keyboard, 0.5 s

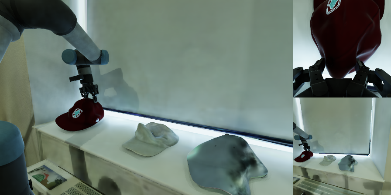R -328 228 1000, 19 98 -9, -84 21 51, 58. Camera 339, 0 20 98, 100 0 0

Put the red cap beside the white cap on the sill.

> d1 r1 x39
